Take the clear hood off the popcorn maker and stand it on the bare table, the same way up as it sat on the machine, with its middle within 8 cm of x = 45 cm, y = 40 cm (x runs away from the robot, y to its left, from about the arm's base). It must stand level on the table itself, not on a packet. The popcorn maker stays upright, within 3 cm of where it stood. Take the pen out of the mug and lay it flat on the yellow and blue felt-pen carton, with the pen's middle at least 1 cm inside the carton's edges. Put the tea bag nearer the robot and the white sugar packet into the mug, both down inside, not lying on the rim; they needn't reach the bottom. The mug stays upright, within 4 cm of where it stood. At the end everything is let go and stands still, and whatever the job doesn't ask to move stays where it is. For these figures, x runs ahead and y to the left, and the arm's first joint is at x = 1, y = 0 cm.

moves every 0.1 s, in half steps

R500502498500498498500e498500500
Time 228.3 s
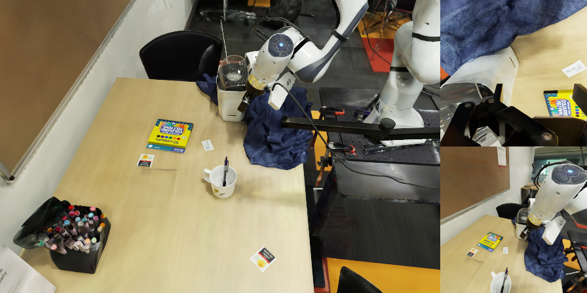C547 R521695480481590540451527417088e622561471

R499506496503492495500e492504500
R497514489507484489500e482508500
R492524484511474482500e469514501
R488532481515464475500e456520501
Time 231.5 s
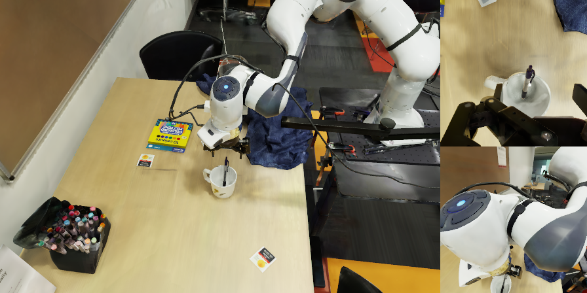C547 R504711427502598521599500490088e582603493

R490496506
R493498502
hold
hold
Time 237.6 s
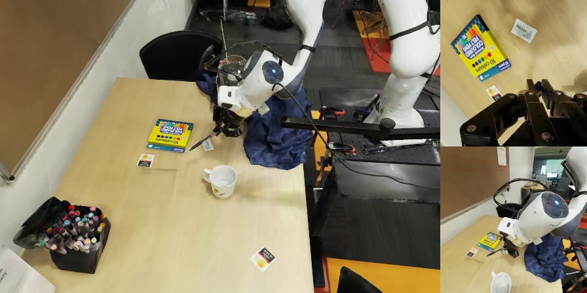C547 R494707454454586522556547432015e598588506

R428518550478540538490
R419524546477540535490
R411530544473540533490
R403536542471542532490
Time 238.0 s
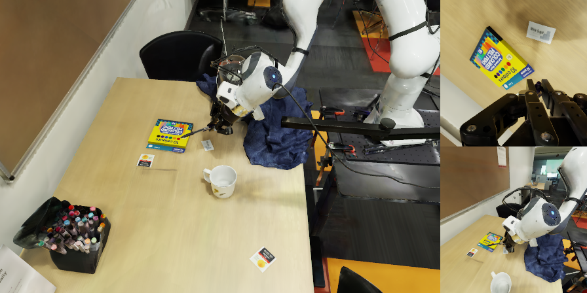C547 R487712464446581525533547418015e596592509

R416526522477530525490
R414530522476530523490
R408532522476532523490
R418522517481526520490
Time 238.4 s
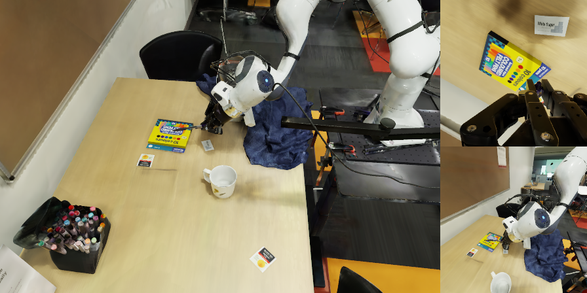C547 R480717470443578525514540409015e593599512

R412528521479530519490
R407534526477536519490
R399538533474544520490
R394546536475548518490
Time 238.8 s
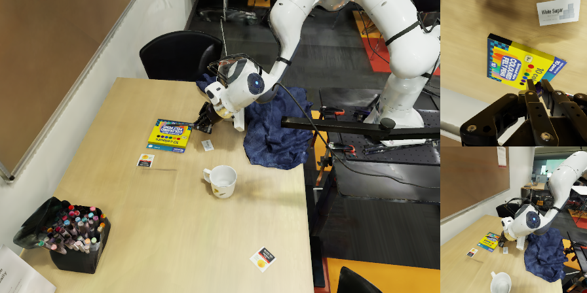C547 R472722476442577526496529404015e590608514

R399550533475550517490
R402552531476552515490
R411552527476554513490
R420554525477556511490
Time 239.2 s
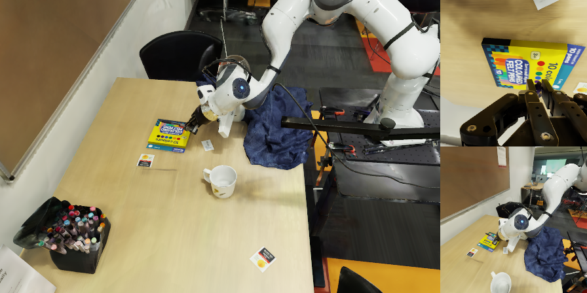C547 R463728480443577529472515405015e586618513

R431554520478558507490
R445554515479558503490
R456544510485546502490
R468540506490536500490
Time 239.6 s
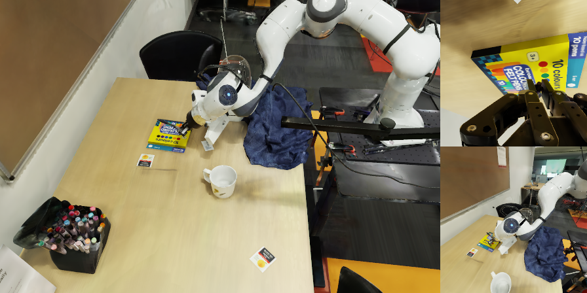C547 R457734482448578534452505413015e582627510

R478538507494528500490
R482536508494522499490
R485530509497518497490
R487528509499514498490
